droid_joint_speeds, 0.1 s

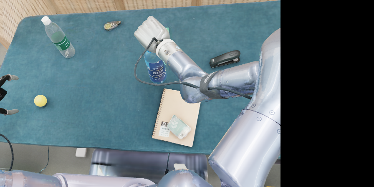R joints 63 -65 15 -107 -44 49 -62, 483 -86 242, 14 16 -98, 64 74 21, 39, tips -21 96 115, -37 134 134, -33 84 76, -47 88 63, -61 83 52. L joints -2 -60 1 -104 95 90 3, 294 366 233, 42 -48 -77, 87 -3 49, 96, tips 5 77 133, 17 163 142, 24 80 83, 42 84 81, 55 82 65. Camera 3 -198 858, 43 19 -88, 10 -98 -16

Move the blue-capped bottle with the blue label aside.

[0.32, -0.37, 0.05, 0.62, 0.18, -0.23, 0.04, 1.00, 0.000, 0.000, 0.000, 0.000, 0.000, 0.000, 0.000, 0.000, 0.000, 0.000, 0.000, 0.000, 0.000, 0.000, 0.000, 0.00, 0.00, 0.00, 0.00, 0.00, 0.00, 0.00, 0.00, 0.000, 0.000, 0.000, 0.000, 0.000, 0.000, 0.000, 0.000, 0.000, 0.000, 0.000, 0.000, 0.000, 0.000, 0.000]
